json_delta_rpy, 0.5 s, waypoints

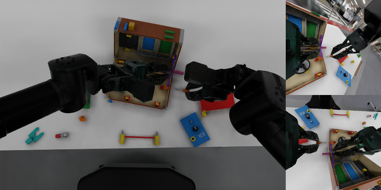R 463 -166 35, 7 37 -93, 99 -17 0, 11. L 519 -88 53, 25 -76 -61, -83 15 -53, 11. Camera 303 -1 843, 17 -1 -98, 2 -100 2

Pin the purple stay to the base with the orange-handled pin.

{"right": {"position": {"x": 0.5, "y": 5.1, "z": -7.0}, "rotation": {"roll": 0.1, "pitch": 0.0, "yaw": 0.2}, "grip": 0.00}, "left": {"position": {"x": 0.1, "y": -0.1, "z": -0.1}, "rotation": {"roll": 0.0, "pitch": -0.1, "yaw": 0.1}, "grip": 0.00}}
